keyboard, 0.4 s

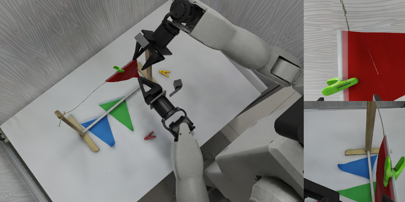R -38 863 335, -62 59 -52, -62 4 78, 41. L -35 945 296, -63 0 77, 0 100 0, 38. Camera 1376, 0 97 23, 100 0 0

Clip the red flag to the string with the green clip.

R> d22 r4 s6 i1 q1 L> d9 f1 s21 z2
